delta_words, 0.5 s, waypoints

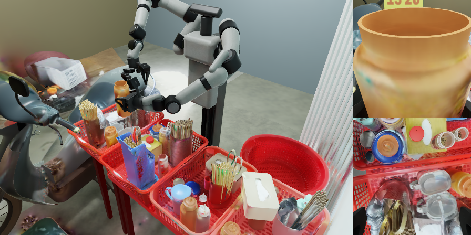R -191 607 1175, 14 96 -24, -76 -5 -65, 85. L -246 594 1028, -83 9 54, 55 -1 84, 61. Camera 983, 0 56 83, 100 0 0

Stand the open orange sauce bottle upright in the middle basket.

R left 54 up 84 near 72 tipnear 13 cw 13 tipright 9 open 1 L right 0 tipleft 1 close 40
